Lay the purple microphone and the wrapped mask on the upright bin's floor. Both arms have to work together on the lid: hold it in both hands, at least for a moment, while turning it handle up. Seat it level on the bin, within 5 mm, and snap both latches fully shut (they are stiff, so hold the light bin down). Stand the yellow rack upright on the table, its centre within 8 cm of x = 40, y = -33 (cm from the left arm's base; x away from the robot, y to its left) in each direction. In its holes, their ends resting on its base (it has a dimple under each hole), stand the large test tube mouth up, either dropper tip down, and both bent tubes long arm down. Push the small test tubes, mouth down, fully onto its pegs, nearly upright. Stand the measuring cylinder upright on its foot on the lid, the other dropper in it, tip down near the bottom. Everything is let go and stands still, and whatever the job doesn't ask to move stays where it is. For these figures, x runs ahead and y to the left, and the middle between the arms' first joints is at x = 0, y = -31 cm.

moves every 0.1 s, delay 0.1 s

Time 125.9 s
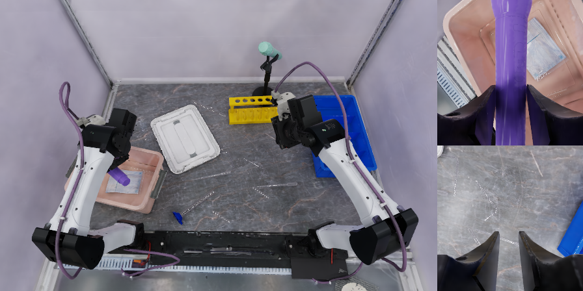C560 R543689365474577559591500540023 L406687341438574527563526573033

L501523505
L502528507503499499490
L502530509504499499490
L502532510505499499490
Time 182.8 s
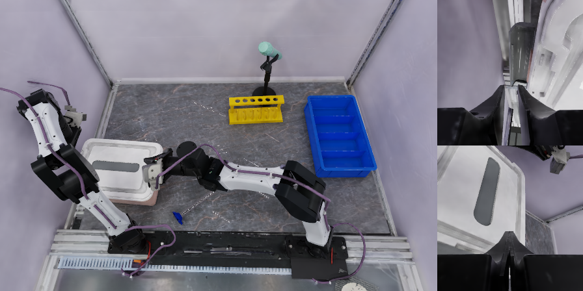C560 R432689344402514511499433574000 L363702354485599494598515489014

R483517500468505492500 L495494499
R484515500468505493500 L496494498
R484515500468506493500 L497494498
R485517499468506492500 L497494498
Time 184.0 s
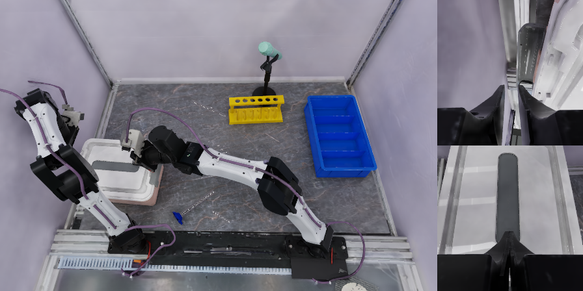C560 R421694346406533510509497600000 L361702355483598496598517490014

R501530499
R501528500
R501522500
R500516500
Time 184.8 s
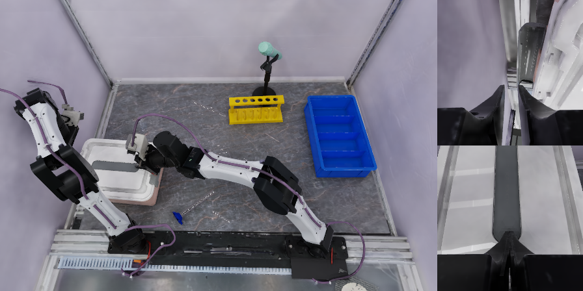C560 R422701346405531510510498599000 L361701355483598496598517490014

R509526496498499495500
R509528496497499494500
R509528496497499493500
R509528496497499492500
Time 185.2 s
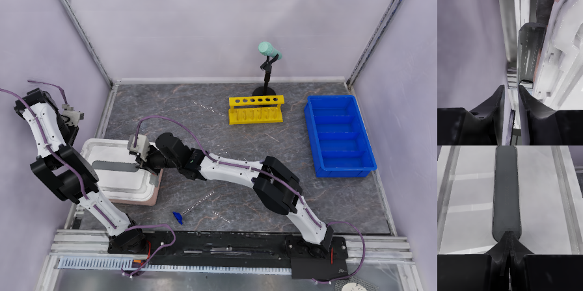C560 R422701346405528510510497599000 L361701355483598496598517490014

R509528496497499492500
R509528496497500492500
R509528496496500492500
R509527496496500491500
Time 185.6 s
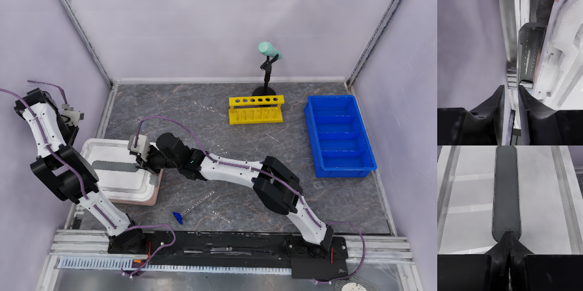C560 R422701346404527510510497599000 L361701355483598496598517490014

R508527496496499491500
R508527496496500491500
R508526496496500491500
R508526496496500491500 L501502500
R508527497496500491500 L501504500
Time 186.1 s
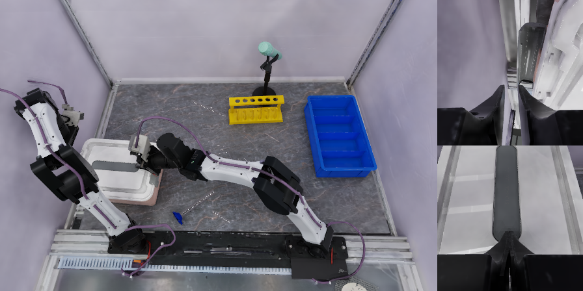C560 R422701346404527511510497599000 L361701355483598496598517490014

R507527497496500491500 L501510500
R507526496496499491500 L502516500
R507526496496499491500 L501520500
R507527497496500491500 L500519502
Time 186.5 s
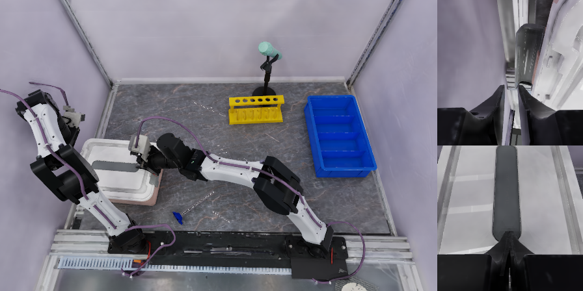C560 R422701346404527511510497599000 L362704354484599495598516490014

R507526496496500492500 L499514503
R507526497496500492500 L499511503
R507526497496500491500 L500510502
R507526497496500491500 L501510502
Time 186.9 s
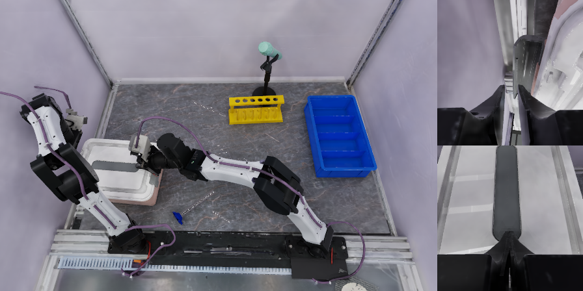C560 R422701346404527511510497599000 L362707354484599495598515490014

R507526497496500491500 L501510501
R507526497496499491500 L501511502
R507526497496499492500 L501509501
R506526497496500492500 L501508501
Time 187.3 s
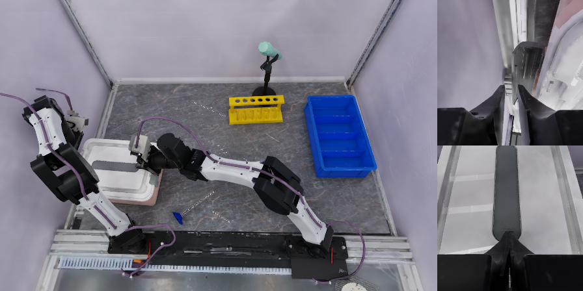C560 R422701346404527510510497599000 L362710354484599495598516490014

R506526497497500492500 L501506502
R507526497496500491500 L501505501
R507527497496500491500 L501504501
R507526497496500491500 L502504500
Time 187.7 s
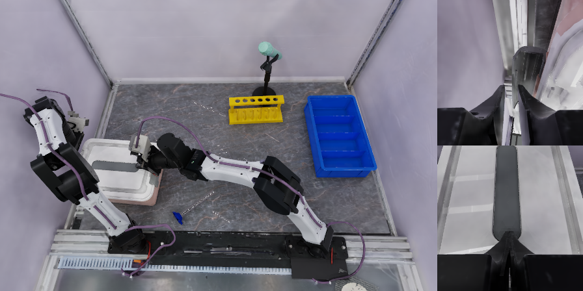C560 R422701346404527510510497599000 L362711354483599495598516490014

R507526497496500491500 L502504500
R507527497496500491500 L502504500
R506526497497500491500 L502503500
R506526497497500491500 L501502501
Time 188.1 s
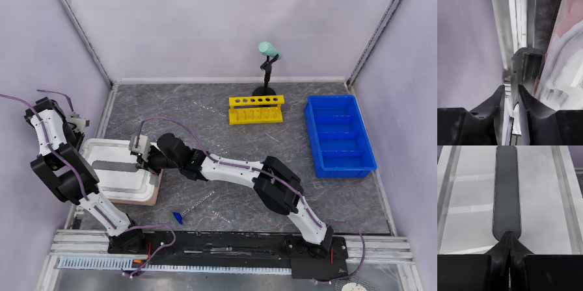C560 R422701346404527510510497599000 L362711354484599495598516490014

R507526497496500491500
R506526497496500491500
R506526497497500492500 L500500501501500500487
R506526497497500492500 L500500501500500500487
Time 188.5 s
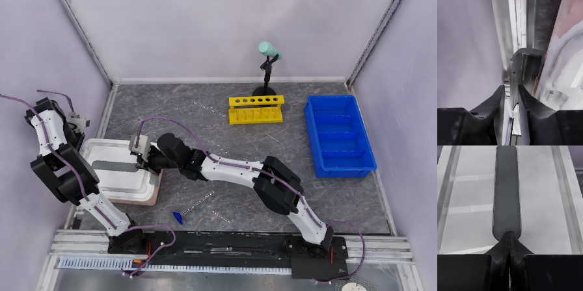C560 R422701346404527510510497599000 L362712354484599495598516490011

R506526497497500492500 L498500501500500501492
R507526496496500491500 L498501502500500501494
R507526497496500491500 L498501501500500501494
R506527496496499491500 L498501501500500501494
R506526496496500491500 L498501501
R506526497497500491500 L498501501
R506526497497500492500 L498501501
R506526497497500492500 L498501501
R506526496496500491500 L498501501
R507526496496500491500 L498501501
R507526496496500491500 L498501501
R506526496496499491500 L498501501
R506526497496500491500 L498501501
R506526497497500491500 L498501501
R506525497497500492500 L498501501
R506525497497500492500 L498501501
R506526497497500492500 L498501501
R507526496496500491500 L498501501
R507527496496499491500
R507526496496499491500
R506526496496500491500
R506526497496500491500 L499500501501500503494
R506526497497500492500 L499499501501500505494
R506526497497500492500 L499497501501500510494
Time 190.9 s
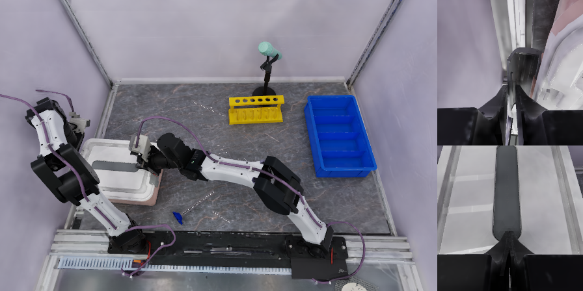C560 R422701346404527510510497599000 L362711354482598496598517490007

R506526497497500491500 L500495501502500513494
R507526497496500491500 L500494501502500517494
R507526496496500491500 L499492500502500519494
R506526496496500491500 L500492500502499520494
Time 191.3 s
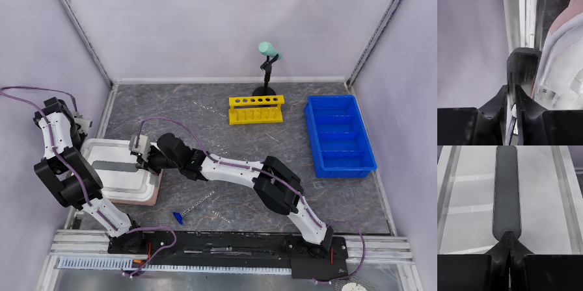C560 R422701346404527510510497599000 L362710354469595497595531490007

R506526497496500491500 L501491500502499520494
R506526497497500491500 L502490500503499520494
R506526497497500492500 L503490499503499520494
R506525497497500492500 L504489499503500520494
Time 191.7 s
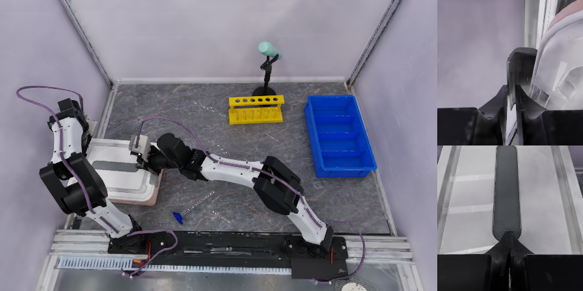C560 R422701346404527510510497599000 L362709354449586499586550491007

R506526496496499492500 L506489499503500520494
R506526496496499491500 L507489499502500518494
R506526496496500491500 L509489499502499517495
R506526497496500491500 L508491499502500511495
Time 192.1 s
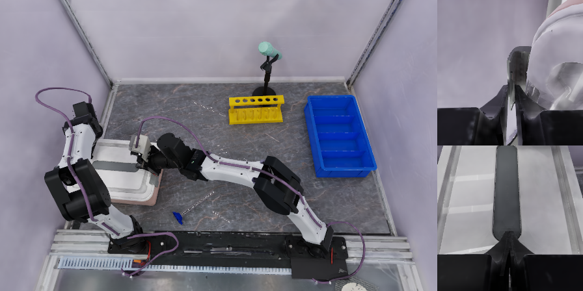C560 R422701346404527510510497599000 L363707354432573501573568492006

R506526497497500492500 L507493498501500507495
R506526497497500492500 L506494497501500504496
R506526497497500491500 L506495497
R506526497496500491500 L505495497
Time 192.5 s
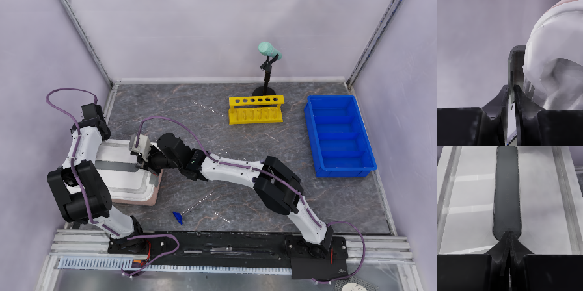C560 R422701346404527510510497599000 L364706354425566501566575493005

R506526496496500491500 L505496497
R506526496496499492500 L505496497
R506526496497500492500 L505496497
R506526496497500492500 L505496498
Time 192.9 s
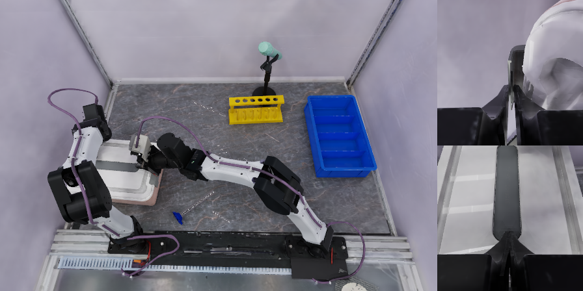C560 R422701346404527510510497599000 L364706354424565501565576493005

R506526497496500491500 L504497498
R506527496496500491500 L502498498
R506526496496499491500 L501499498
R506526496496500491500 L500499498
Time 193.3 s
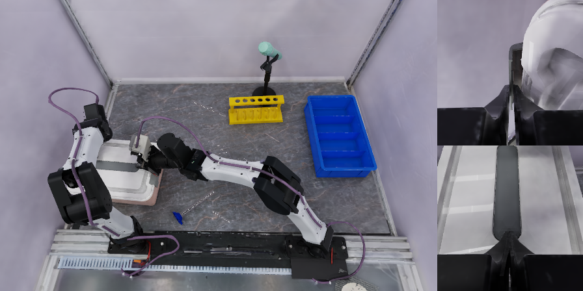C560 R422701346404527510510497599000 L365705354424565502565576493003

R506526497497500491500 L500499498
R506525497497500492500
R506525497497500492500
R506526497496500492500
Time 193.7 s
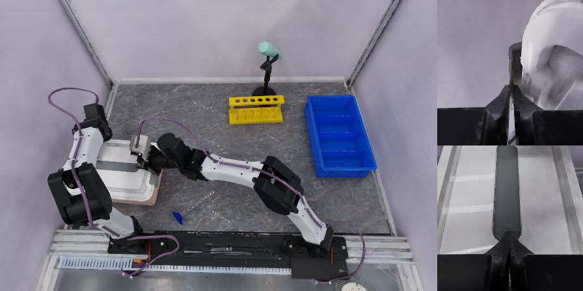C560 R422701346404527510510497599000 L366705354425566502566575493003

R506527496496499491500
R506526496496499491500 L503500500500500499514
R506526497496500491500 L506500500500500499507
R506526497497500491500 L509499500500500499505
R506526497497500492500 L512501500
R506526497497500492500 L514500501
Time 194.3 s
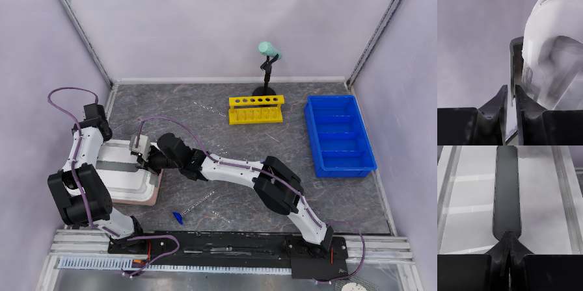C560 R422701346404527510510497599000 L367704353425566501566575493007

R506526497497500491500 L515498501
R506526497496500491500 L514498501
R506527496496500491500 L512498501
R506526496496500491500 L507496501
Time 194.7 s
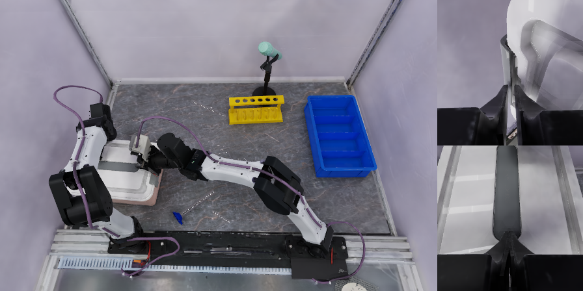C560 R423701346404527510510497599000 L371704353426567502567574493006

R506526497497500491500 L504493501
R506526497497500491500 L499490501
R506526496497499492500 L495488502
R506525496497499492500 L491490502500500501494
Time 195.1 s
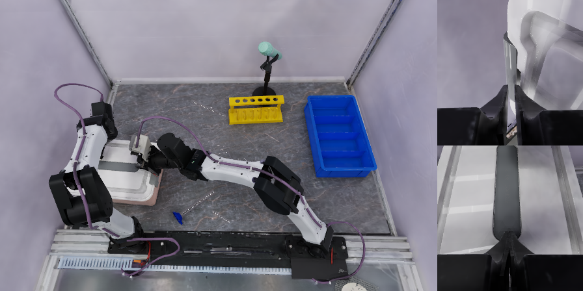C560 R423701346404527510510497599000 L372702353426567502567574494006

R506526496496499491500 L488494503499501500494
R506526497496500491500 L490500501
R506527497496500491500 L492505501
R506526497497500492500 L497509503
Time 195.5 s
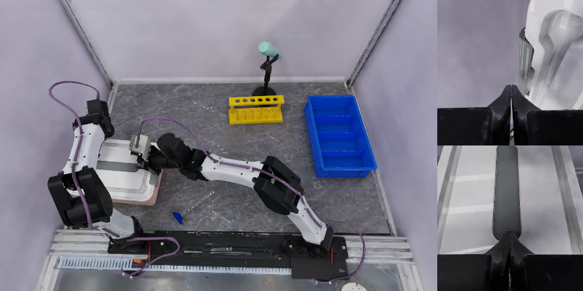C560 R423701346404527510510497599000 L370700353425567501566575494000

R506525497497500492500 L499513504
R506526497497500491500 L500516504
R506526497496500491500 L501519502
R506526497496500491500 L502519501
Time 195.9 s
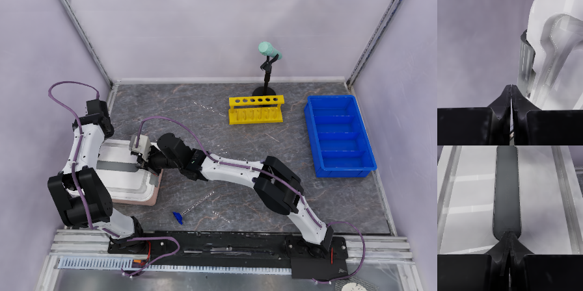C560 R423701346404527510510497599000 L370700353425566502566575495000

R506526497496500491500 L504518501
R506526497497500492500 L504516502
R506526497497500492500 L504514502
R506526497497500492500 L504510502
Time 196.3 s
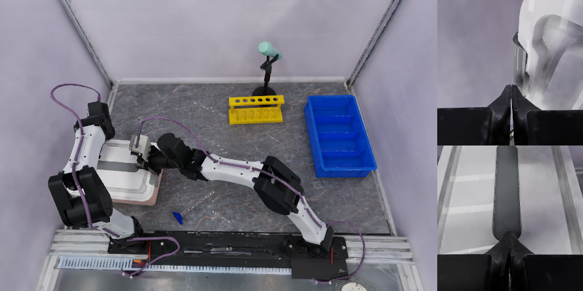C560 R423701346404527510510497599000 L370702353425567502566575494000

R506526496496500491500 L503506502
R506526496496500491500 L501500501
R506526497496500491500 L499494501
R506526496496500491500 L497490502
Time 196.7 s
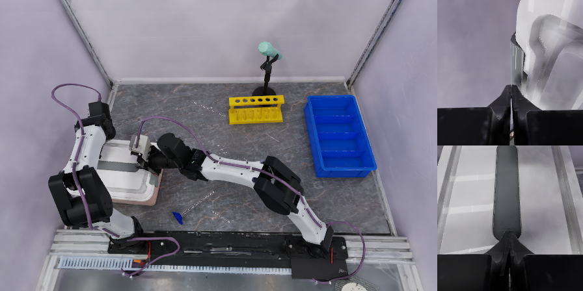C560 R423701346404527510510497599000 L370702353425567502566574494000

R506526496497500491500 L495488503
R506526497497500492500 L496493502
R506525496497499492500 L498499501
R506526496496499491500 L498501500
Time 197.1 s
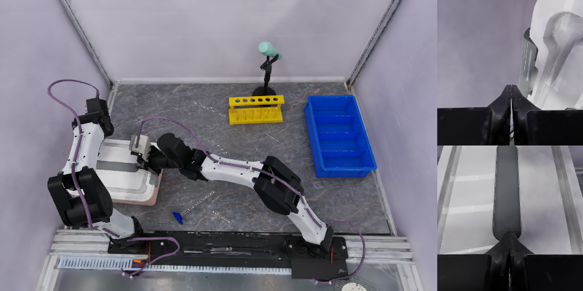C560 R423701346404527510510497599000 L370698354425566502566575495000

R506527496496499491500 L498502501
R506526497497500491500 L498502501
R506526497497500492500 L498502502
R506526497497500492500 L498502502
